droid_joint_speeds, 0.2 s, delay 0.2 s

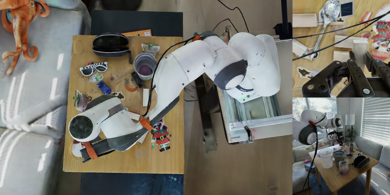R joints -6 37 31 -67 -26 99 100, 712 151 71, 4 -11 -99, 97 25 1, 24. Camera 528 294 1235, -3 -20 -98, -99 14 0

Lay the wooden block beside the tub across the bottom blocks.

[0.01, 0.03, -0.01, -0.02, -0.01, 0.02, 0.02, 1.00]
